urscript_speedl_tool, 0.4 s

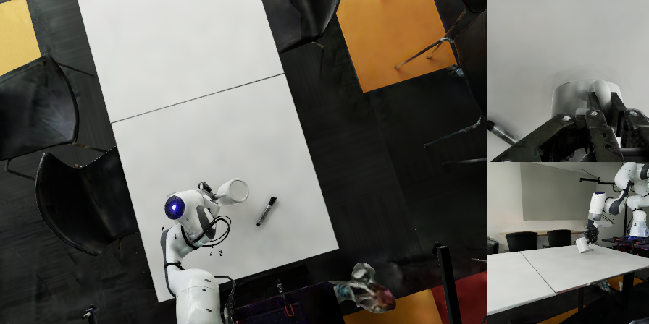R -117 1448 -15, 25 97 7, -31 1 95, 14. Camera 1557, 0 100 8, 100 0 0

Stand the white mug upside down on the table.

speedl(in_tool([0.070, 0.000, 0.036, 0.00, -0.57, -0.01]), a=5)
rq_move(255)
